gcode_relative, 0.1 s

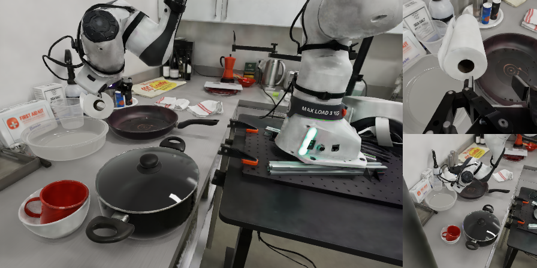R 638 -52 203, 46 -60 -65, -79 -61 0, 66. Camera 170 565 434, 18 -87 -46, -97 -24 7

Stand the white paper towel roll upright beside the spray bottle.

G91 G1 X0.0 Y0.0 Z0.0 A0.0 B0.0 C0.0 S65.8
